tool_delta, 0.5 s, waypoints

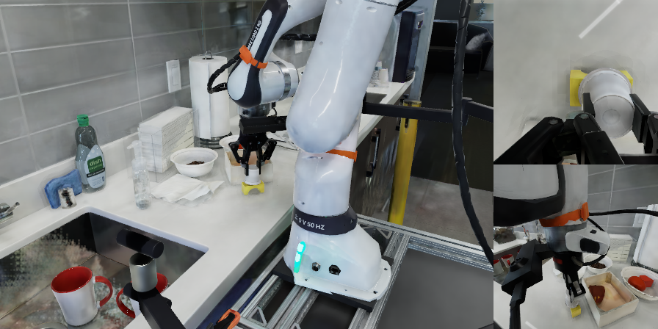R 16 456 1021, 0 100 0, -96 0 -29, 32. Camera 526, 0 39 92, 100 0 0

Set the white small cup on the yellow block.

R498499503500500500468
